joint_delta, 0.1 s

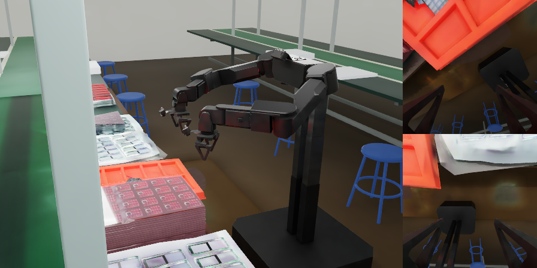R joints -69 35 77 -85 -74 -49 88, 624 -213 133, 1 0 -100, -1 -100 0, 99. L joints 73 -30 -79 77 75 7 -89, 637 162 143, 0 0 -100, -62 -78 0, 99. Torso joints 79. Base. Camera 1270 1632 812, -36 -87 -34, -92 38 0

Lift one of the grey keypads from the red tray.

R500500500500500500500499 B510499500
